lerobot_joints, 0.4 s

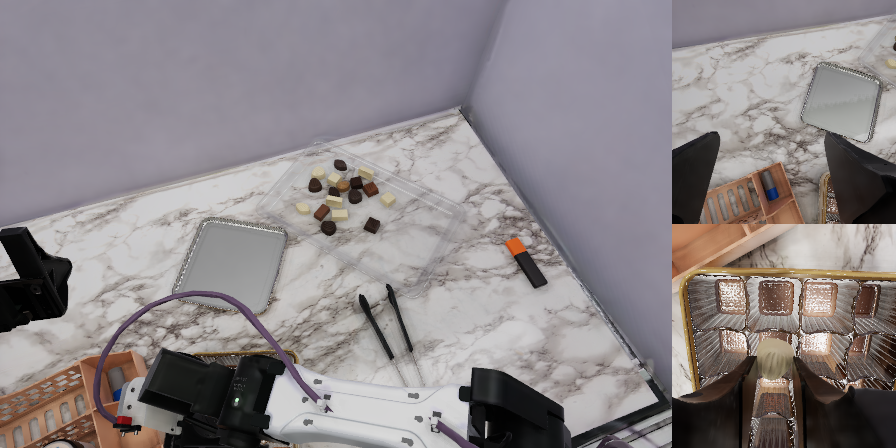R joints 58 123 99 -36 -8 -14, 257 126 76, 13 50 -86, 96 -29 -2, 27. L joints -6 85 88 -29 5 2, 434 251 335, 89 -18 -42, -19 -98 1, 87. Camera 122 -9 765, 50 -18 -85, -33 -94 0
{"right_j1.pos": 58.0, "right_j2.pos": 123.0, "right_j3.pos": 98.7, "right_j4.pos": -36.2, "right_j5.pos": -8.3, "right_j6.pos": -14.1, "right_grip.pos": 31, "left_j1.pos": -6.3, "left_j2.pos": 84.5, "left_j3.pos": 88.4, "left_j4.pos": -28.6, "left_j5.pos": 5.2, "left_j6.pos": 1.8, "left_grip.pos": 100}

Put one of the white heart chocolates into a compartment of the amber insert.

{"right_j1.pos": 58.3, "right_j2.pos": 123.8, "right_j3.pos": 98.2, "right_j4.pos": -35.3, "right_j5.pos": -8.0, "right_j6.pos": -13.4, "right_grip.pos": 18, "left_j1.pos": -6.3, "left_j2.pos": 84.5, "left_j3.pos": 88.4, "left_j4.pos": -28.6, "left_j5.pos": 5.2, "left_j6.pos": 1.8, "left_grip.pos": 100}
